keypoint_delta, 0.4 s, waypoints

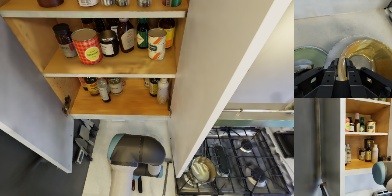R -49 1213 517, 14 79 60, 97 0 -22, 13. Camera 1305, -1 78 63, 100 1 0

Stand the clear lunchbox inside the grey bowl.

R500515498513500498486500504
